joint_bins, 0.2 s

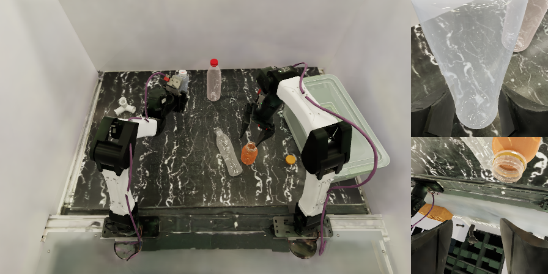R joints 18 110 103 -88 -26 30, 267 -120 186, -20 39 -90, -26 -91 -33, 59. L joints -15 113 60 39 13 6, 517 140 109, 86 -45 -24, -47 -88 -5, 44. Camera -171 19 944, 50 2 -86, 0 -100 -2

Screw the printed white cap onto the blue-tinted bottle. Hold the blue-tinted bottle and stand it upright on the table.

131 130 132 128 136 125 187 136 151 157 130 146 121 0
